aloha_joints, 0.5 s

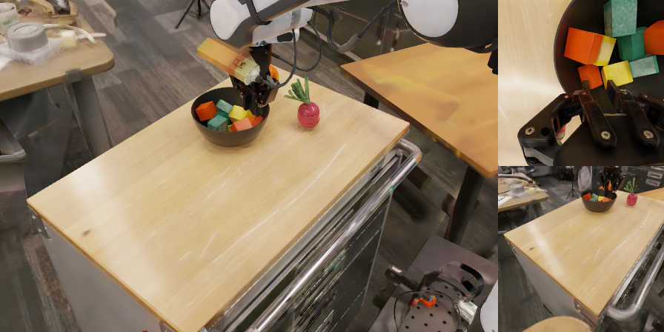R joints -1 22 -14 -105 6 128 77, 622 -157 61, 0 -1 -100, 100 -8 0, 31. Camera 56 544 686, 48 -58 -66, -77 -64 0
[-0.018, 0.392, -0.250, -1.833, 0.101, 2.229, 1.349, 0.35]

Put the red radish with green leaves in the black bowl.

[-0.023, 0.366, -0.260, -1.776, 0.091, 2.122, 1.373, 0.35]
